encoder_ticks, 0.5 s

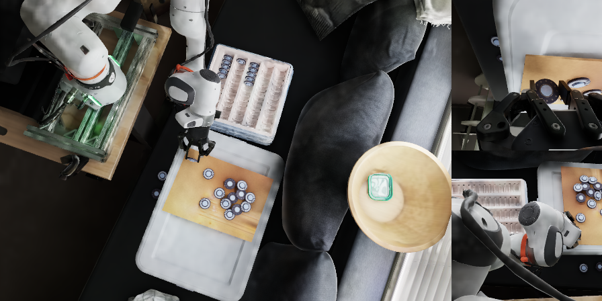R joints 67 72 -32 -141 51 177 80, 345 -107 -143, 2 -66 -75, 100 8 -3, 41. Camera 553 -318 1200, -7 20 -98, 94 34 0
2810,2872,1682,445,2630,4056,2962,41

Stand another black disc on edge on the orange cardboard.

2802,2869,1688,448,2641,4059,2944,2
